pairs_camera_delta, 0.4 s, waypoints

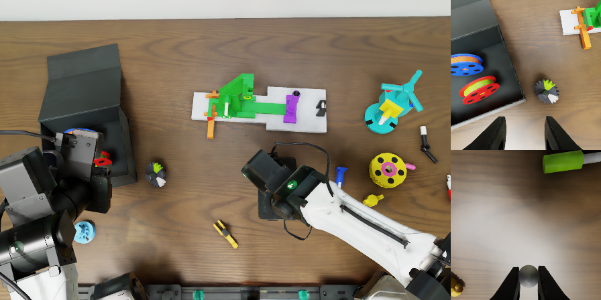R 117 126 838, 0 23 97, 100 0 0, 13. L -227 35 686, 11 -37 92, 99 15 -6, 27. Camera 915, -2 -33 -94

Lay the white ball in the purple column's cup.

R: position x=+10 y=-177 z=+1 rotation rx=+14.4 ry=+7.9 rz=-4.1 grip=-13 | L: position x=+0 y=+0 z=-2 rotation rx=+0.0 ry=+0.0 rz=-0.1 grip=+1
